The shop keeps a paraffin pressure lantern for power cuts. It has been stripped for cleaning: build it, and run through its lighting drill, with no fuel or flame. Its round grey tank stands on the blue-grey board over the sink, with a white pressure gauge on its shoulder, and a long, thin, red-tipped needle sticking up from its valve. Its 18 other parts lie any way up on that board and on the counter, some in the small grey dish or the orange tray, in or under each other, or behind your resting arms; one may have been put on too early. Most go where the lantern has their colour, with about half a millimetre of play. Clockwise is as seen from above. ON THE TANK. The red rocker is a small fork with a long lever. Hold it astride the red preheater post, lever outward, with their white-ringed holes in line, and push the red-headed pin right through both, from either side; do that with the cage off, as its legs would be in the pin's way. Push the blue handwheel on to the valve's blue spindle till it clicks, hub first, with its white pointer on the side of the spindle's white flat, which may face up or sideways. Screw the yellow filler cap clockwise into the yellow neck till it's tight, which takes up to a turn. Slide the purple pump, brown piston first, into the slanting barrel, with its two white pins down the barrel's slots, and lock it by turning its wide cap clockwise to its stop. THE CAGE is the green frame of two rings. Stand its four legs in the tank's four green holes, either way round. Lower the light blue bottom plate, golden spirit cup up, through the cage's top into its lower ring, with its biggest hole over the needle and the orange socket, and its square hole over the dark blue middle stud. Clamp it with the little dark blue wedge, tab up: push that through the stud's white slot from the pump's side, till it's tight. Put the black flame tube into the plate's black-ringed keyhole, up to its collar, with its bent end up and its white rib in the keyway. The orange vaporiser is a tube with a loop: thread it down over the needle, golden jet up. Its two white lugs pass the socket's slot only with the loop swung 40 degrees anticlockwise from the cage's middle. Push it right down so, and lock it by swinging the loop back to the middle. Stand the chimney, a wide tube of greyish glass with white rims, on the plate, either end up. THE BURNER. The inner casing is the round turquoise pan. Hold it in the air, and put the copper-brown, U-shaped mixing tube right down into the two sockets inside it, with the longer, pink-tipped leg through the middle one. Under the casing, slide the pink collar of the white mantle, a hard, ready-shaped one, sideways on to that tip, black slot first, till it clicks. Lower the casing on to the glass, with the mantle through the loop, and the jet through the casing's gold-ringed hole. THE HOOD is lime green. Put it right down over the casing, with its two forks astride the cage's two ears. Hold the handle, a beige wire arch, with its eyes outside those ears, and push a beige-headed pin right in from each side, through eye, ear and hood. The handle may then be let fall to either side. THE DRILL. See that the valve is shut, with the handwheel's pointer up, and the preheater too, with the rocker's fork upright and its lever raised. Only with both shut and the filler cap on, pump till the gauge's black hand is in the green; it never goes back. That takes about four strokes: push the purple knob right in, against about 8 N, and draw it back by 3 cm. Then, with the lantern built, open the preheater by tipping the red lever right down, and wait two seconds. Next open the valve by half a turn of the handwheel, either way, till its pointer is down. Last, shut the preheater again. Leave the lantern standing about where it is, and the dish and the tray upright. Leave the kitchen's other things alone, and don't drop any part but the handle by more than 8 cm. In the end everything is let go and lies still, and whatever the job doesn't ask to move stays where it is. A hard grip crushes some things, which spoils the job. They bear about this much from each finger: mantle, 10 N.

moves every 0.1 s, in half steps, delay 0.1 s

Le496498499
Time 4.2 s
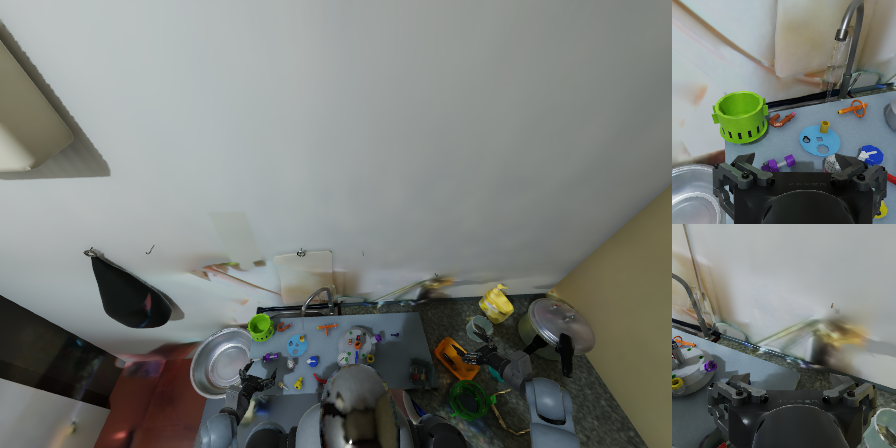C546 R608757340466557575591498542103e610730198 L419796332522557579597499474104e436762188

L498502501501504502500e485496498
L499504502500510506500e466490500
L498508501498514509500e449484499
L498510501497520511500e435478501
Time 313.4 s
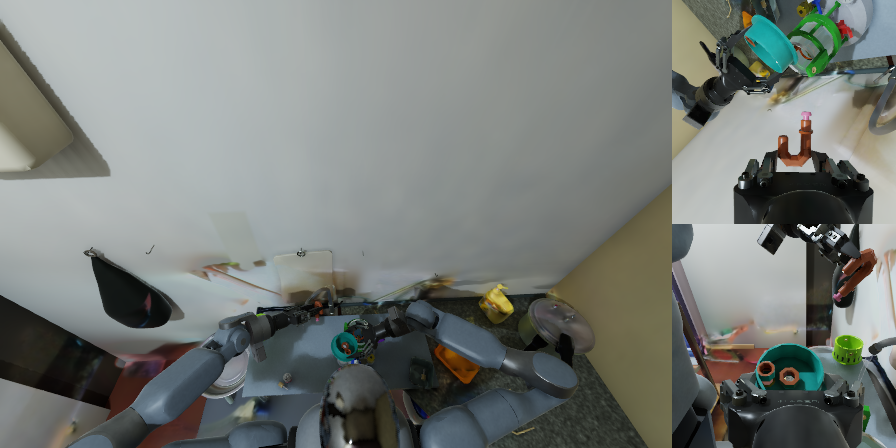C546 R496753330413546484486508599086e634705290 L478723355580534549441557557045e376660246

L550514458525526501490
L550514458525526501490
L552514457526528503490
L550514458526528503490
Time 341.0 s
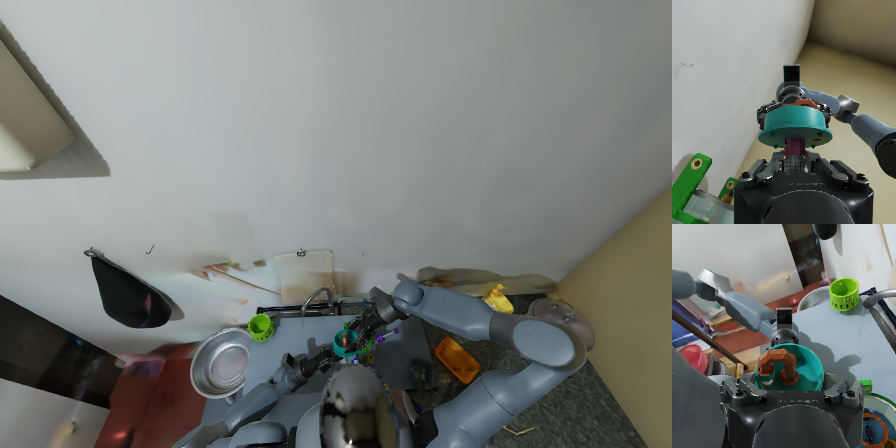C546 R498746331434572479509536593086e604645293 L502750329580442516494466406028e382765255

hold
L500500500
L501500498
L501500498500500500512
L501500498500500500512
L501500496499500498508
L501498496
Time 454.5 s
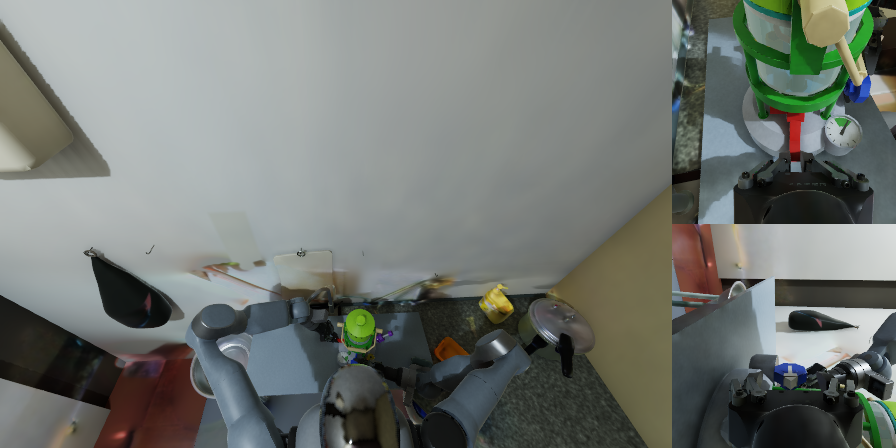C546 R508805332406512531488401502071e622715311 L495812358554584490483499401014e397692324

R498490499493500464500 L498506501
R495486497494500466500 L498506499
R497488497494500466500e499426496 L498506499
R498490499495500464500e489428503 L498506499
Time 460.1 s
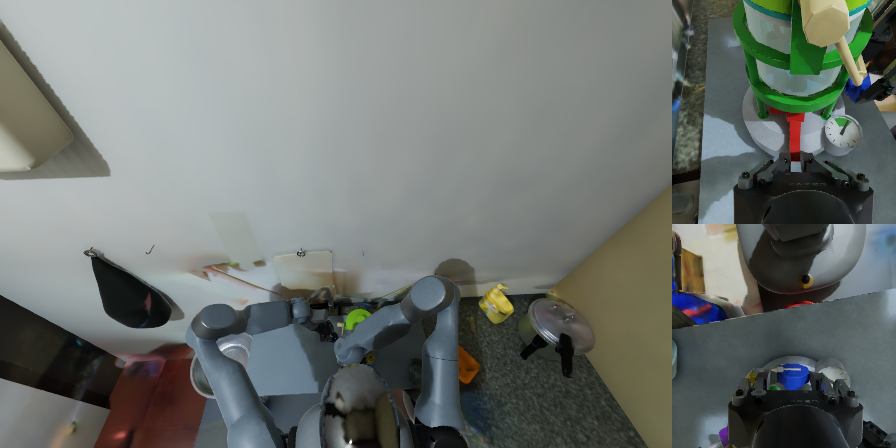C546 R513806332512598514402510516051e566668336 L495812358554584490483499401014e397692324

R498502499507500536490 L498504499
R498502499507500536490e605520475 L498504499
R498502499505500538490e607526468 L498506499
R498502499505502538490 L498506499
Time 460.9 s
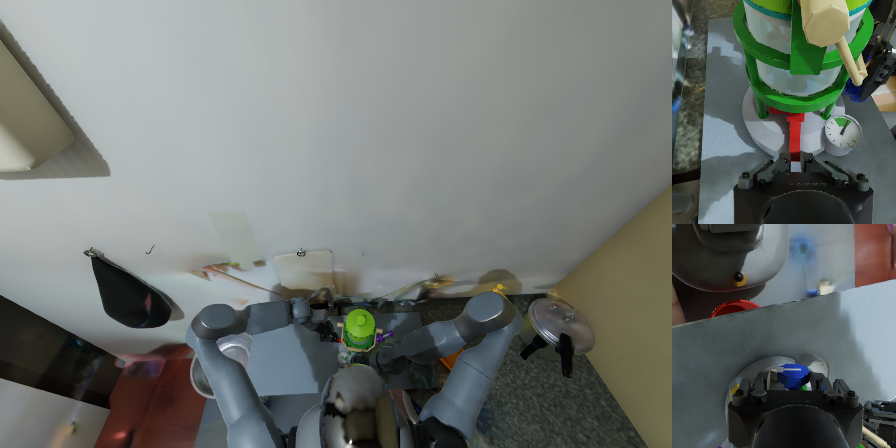C546 R511807332462590523410459514051e604677323 L495812358554584490483499401014e397692324

R496500501508504535490 L498504499
R496500501509504537490 L498504499
R496500501509504537490 L498506499
R499500502509504537490 L498506499
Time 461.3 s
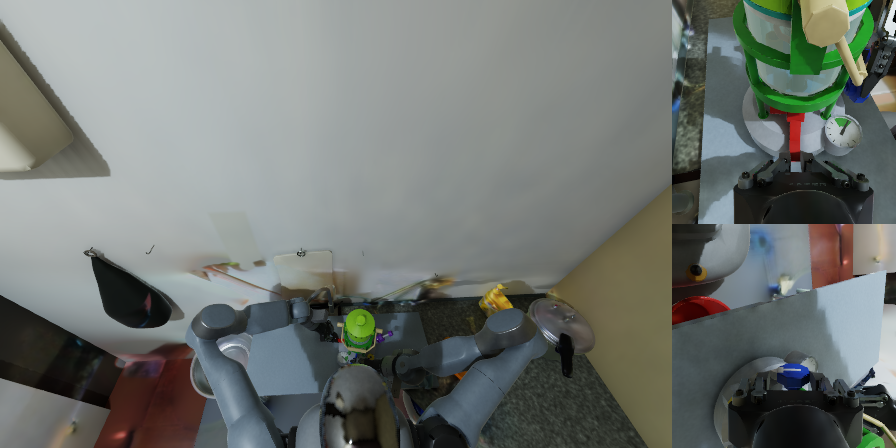C546 R510807332439573530427433512051e619687312 L495812358554584490483499401014e397692324

R499500502508506535490 L498504499
R499500502508506535490 L498504499
R499498502508506535490 L498506499
R499498502508506535490 L498504499
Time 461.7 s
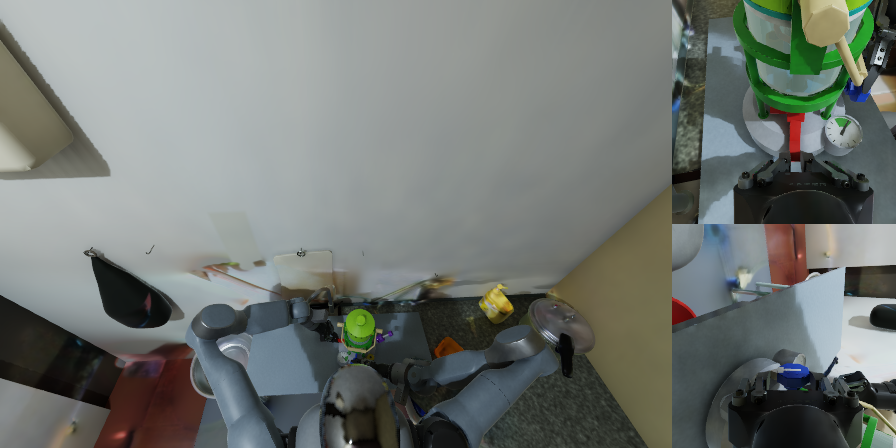C546 R509806332425555536444418509051e626697306 L495812358553584490483499401014e397692324

R499498502508506535490 L498504499
R499498504508506535490 L498506499
R499500502508506535490 L498504499
R499500502509506537490 L498504499
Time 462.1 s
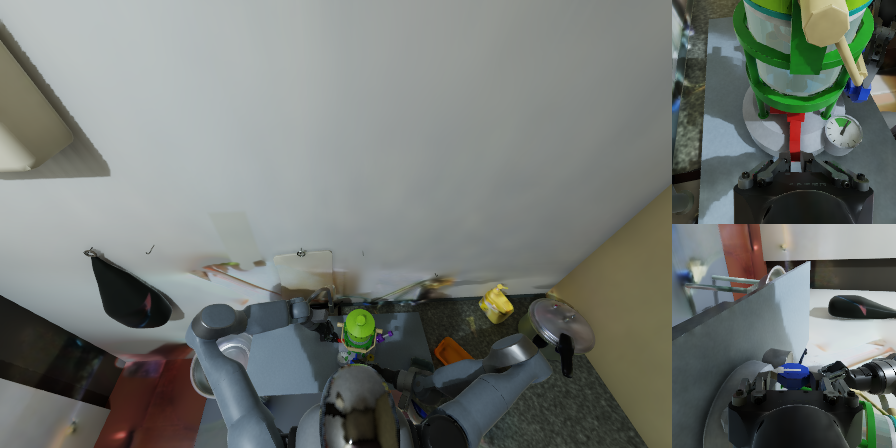C546 R509806332415532542468406506051e627709305 L495812358553584490483499401014e397692324

R499500502507506536490 L498506499
R499500502507506536490e463570538 L498504499
R499500502505504532490e457560544 L498504499
R499500502506500525490 L498504499
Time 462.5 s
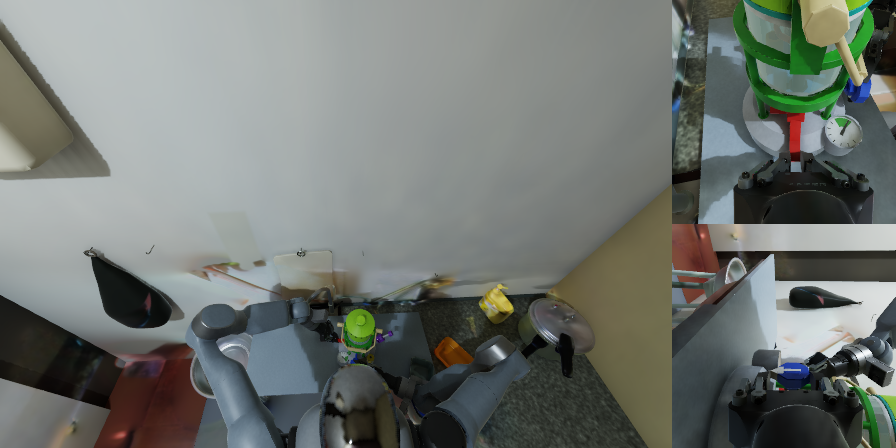C546 R508805332412504547496400502051e622724310 L495812358554584490483499401014e397692324

R499500502504500513490 L498504499
Re486508515 L498504499
L498506499
L498506499
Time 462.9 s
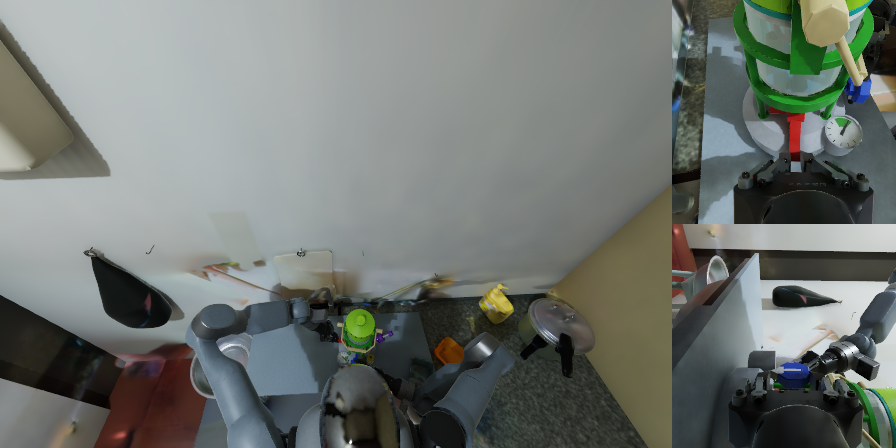C546 R508805332412498547503400500051e617729314 L495812358554584490483499401014e397692324

L498504499
L498504499
L498504499
L498504499
L498504499
L498504499
L498504499
L498504499
L498504499
L498504499
R500500500 L498504499
R500500500500500500514 L498504499
R500500500500500500514e492498509 L498504499
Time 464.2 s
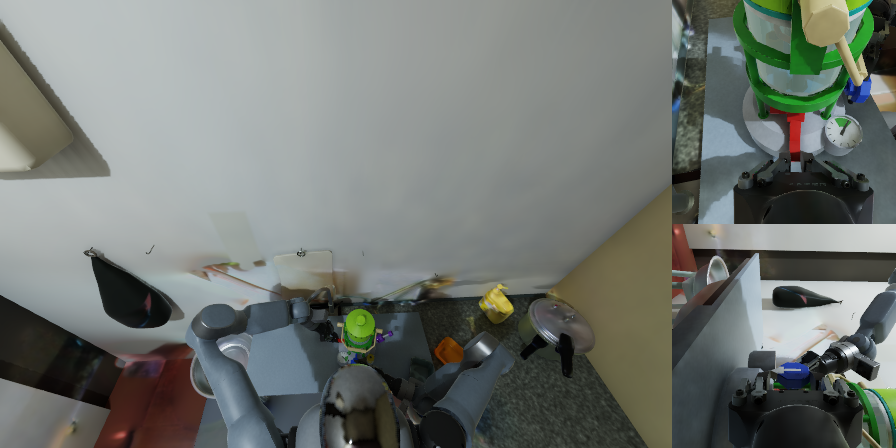C546 R508805333412498547502400500052e617728315 L495812358554584490483499401014e397692324

R500500500500500500511e492498509 L498504499
L498504499
L498504499
L498504499
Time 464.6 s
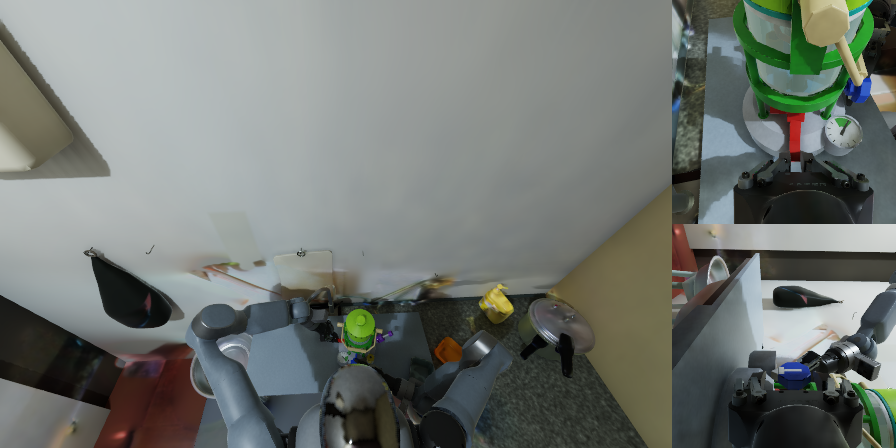C546 R508805333412498547502400500064e616728316 L495812358554584490483499401014e396692324

L498504499
R505500475 L494494500
R510500451 L492484500
R517486438 L492470500
R523470443 L494460502
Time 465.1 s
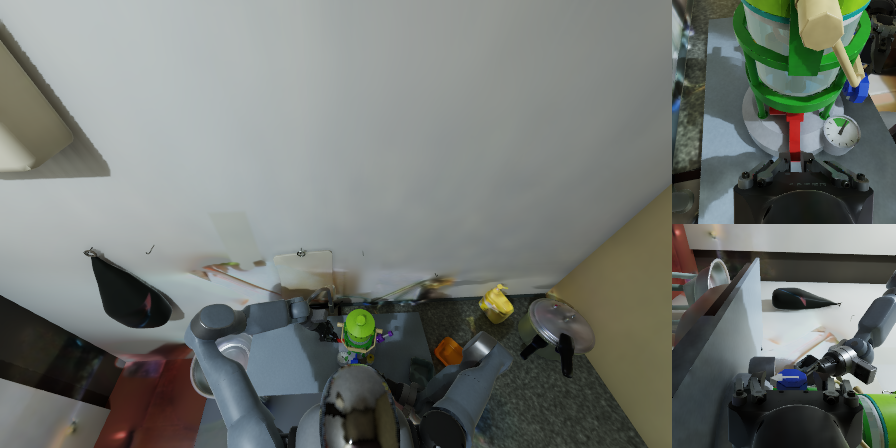C546 R510804327412498547502400499064e617728315 L494811358553584490484499401014e396691324

R527452452 L502456501
R529446458 L506454500e485488484
R516464478 L512458498e486494488
R503488495e520490475 L512468498
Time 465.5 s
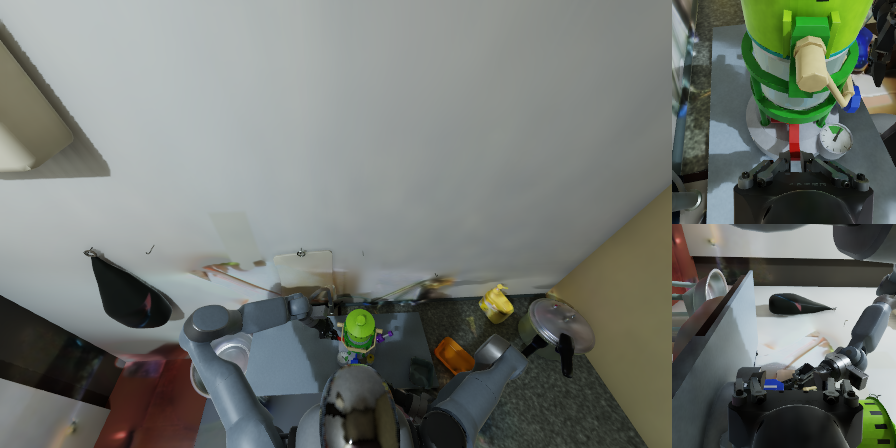C546 R515796317412498547502400500064e622722310 L494804358553584490484499401014e394688321

Re516500476 L512474498
L510480499
L510482499
L510484499
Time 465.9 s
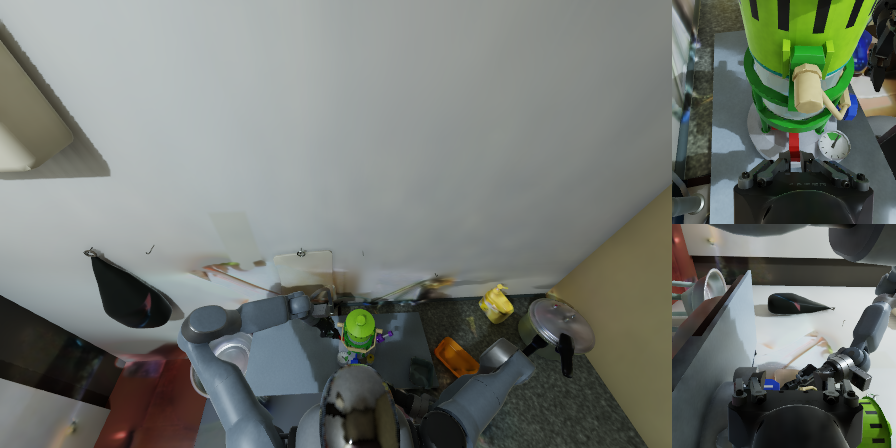C546 R515795317412498547502400500064e625721307 L496800357553584490484499401014e394687321

L512482498
L512482498
L512484498
L512484498
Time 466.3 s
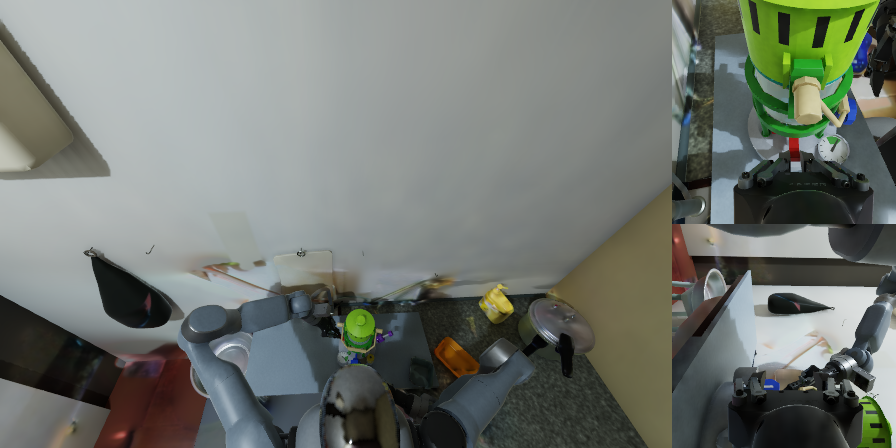C546 R515795317412498547502400500064e625721307 L497799357553584490484499401014e394686321

L510486497
Re507500489 L508490498
Re507500489 L504492499
L504494499
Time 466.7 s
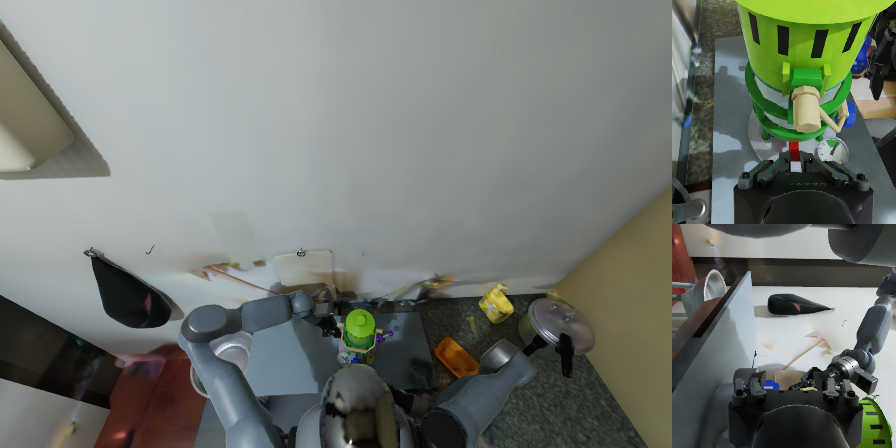C546 R515795317412498547502400500064e625721306 L498798357553584490484499401014e394686321

L504494499
L504494499
L504494499
L502496499
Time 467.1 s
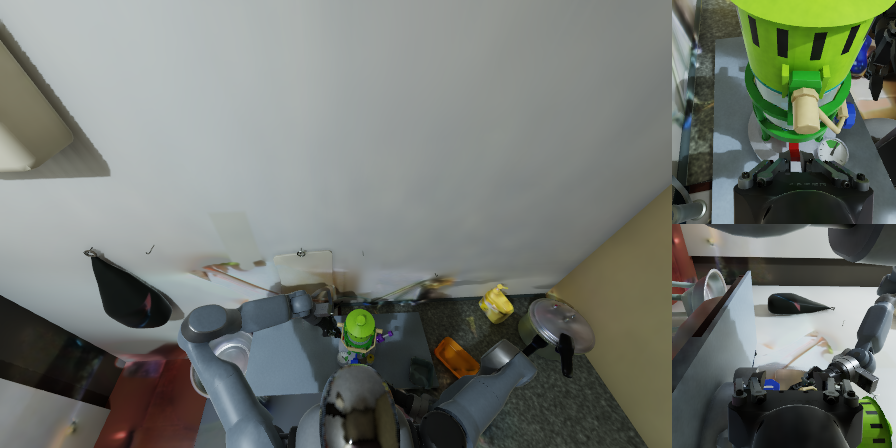C546 R515795317412498547502400500064e625721306 L498797357553584490484499401014e394686321

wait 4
L500500500
L500502500
L500502500501500502514
L500502500501500502512
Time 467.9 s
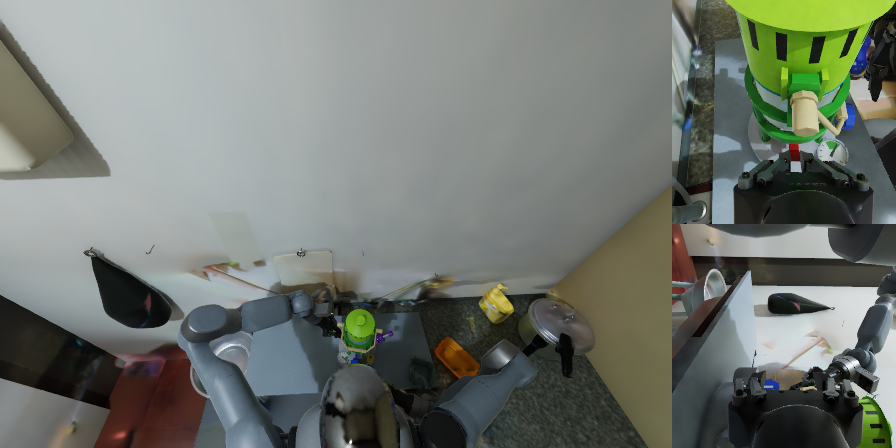C546 R515795317412498547502400500064e626721305 L498797357553584490484499401015e394686321

L499502502500500500509
L497502503
L497504503
L497504503
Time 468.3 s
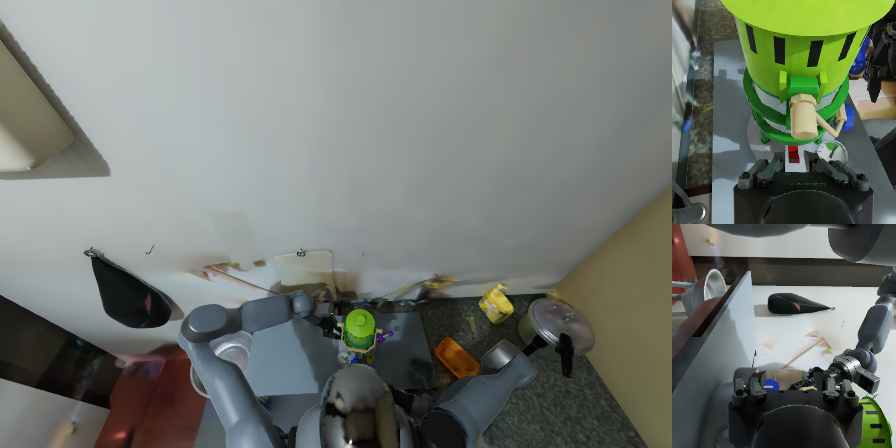C546 R515795317412498547502400500064e626721305 L499797357553584490483499401025e394685321

L497502503
L484490503
L472476504
L465464508
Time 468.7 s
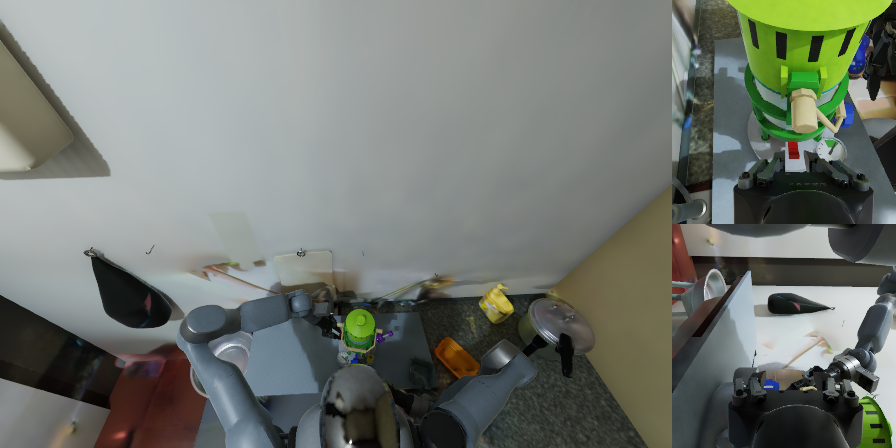C546 R515795317412498547502400500064e626721305 L496796357553584490484499401025e393685320

L462462507
L461462508
L462462507
L479476506e482502480
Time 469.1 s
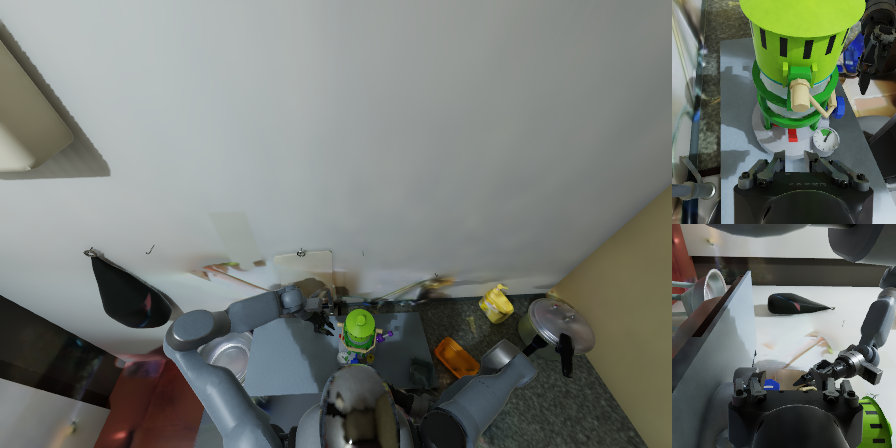C546 R515795317412498547502400500064e626721305 L488788358553584490483499401025e388682314

L493492504e489508493
hold
hold
hold
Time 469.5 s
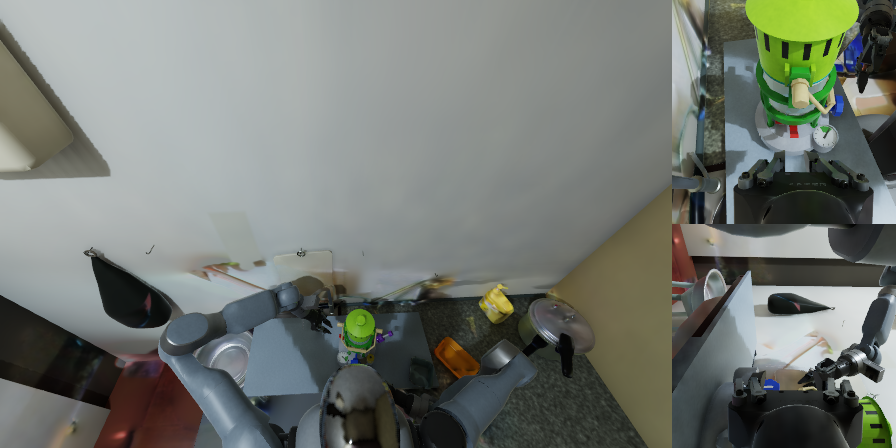C546 R515795317412498547502400500064e626721305 L487786359553584491484499401025e387682312

hold
hold
hold
hold
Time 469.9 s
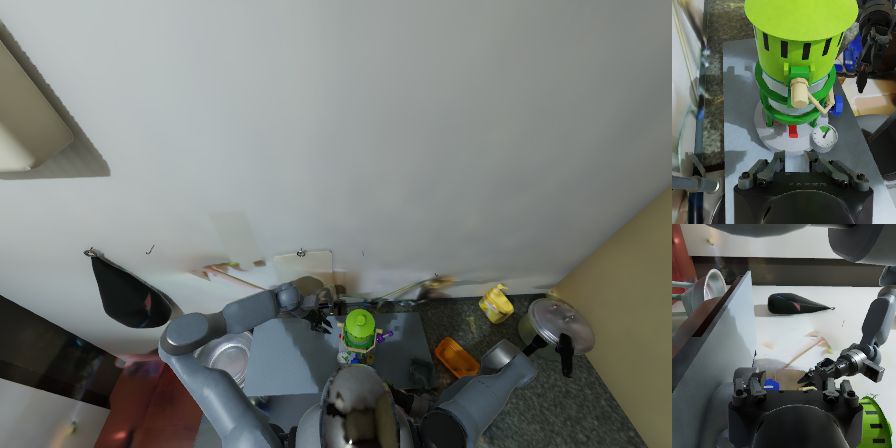C546 R515795317412498547502400500064e626721305 L487787359553584490483499401025e387682312

hold
hold
hold
hold
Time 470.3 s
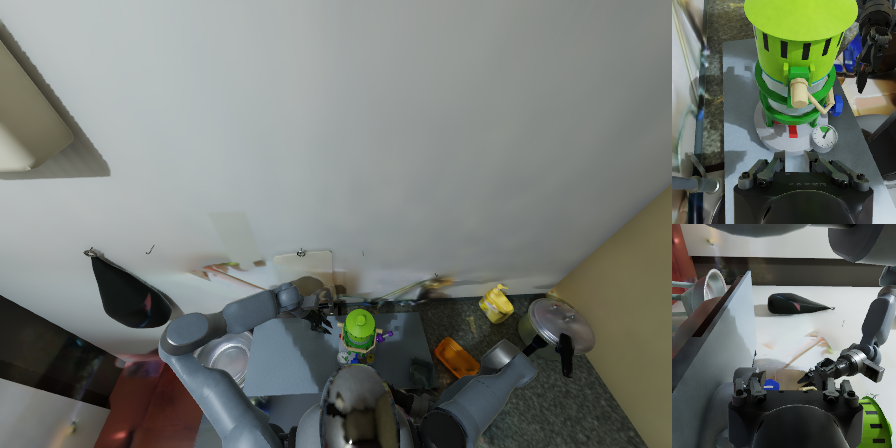C546 R515795317412498547502400500064e626721305 L487787359553584490483499401025e387682312

hold
hold
hold
hold
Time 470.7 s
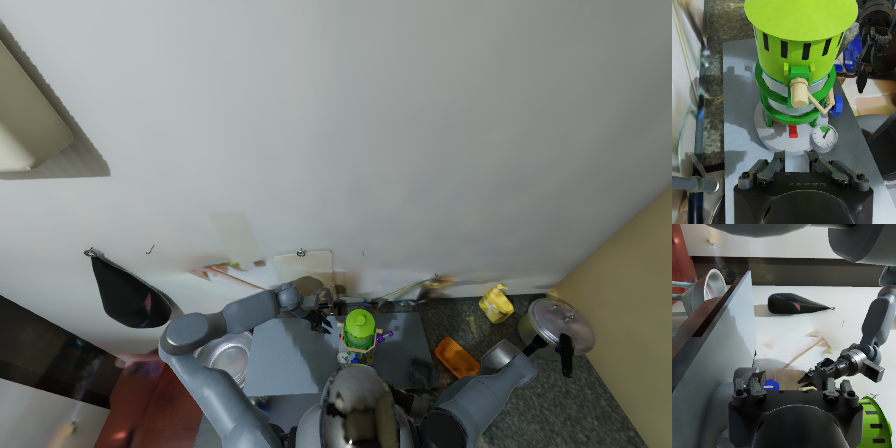C546 R515795317412498547502400500064e626721305 L487787359553584490483499401025e387682312

done
